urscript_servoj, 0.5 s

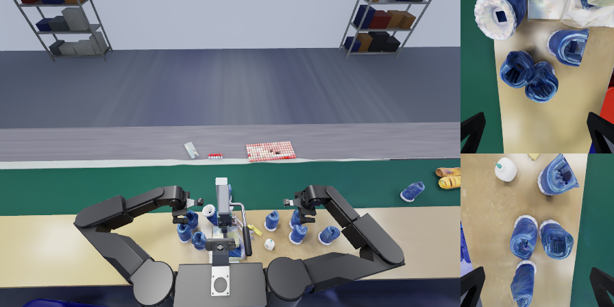R joints -81 78 79 -104 -92 62 89, 313 -368 276, 2 8 -100, 100 -3 1, 99. L joints 85 -53 -84 120 90 -20 -89, 325 178 271, 0 -8 -100, -100 -4 0, 99. Camera -115 -26 1227, 64 -2 -77, -3 -100 0
servoj([-1.4211, 1.3572, 1.3873, -1.8219, -1.6061, 1.0767, 1.5583]) # right
rq_move(2) # right
servoj([1.4909, -0.9236, -1.4747, 2.0904, 1.5651, -0.3575, -1.5453]) # left
rq_move(2) # left

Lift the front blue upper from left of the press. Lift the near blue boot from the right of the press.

servoj([-1.3483, 1.4827, 1.3799, -1.8778, -1.5077, 0.8083, 1.3111]) # right
servoj([1.4733, -0.8994, -1.4893, 2.0693, 1.5397, -0.6057, -1.4977]) # left
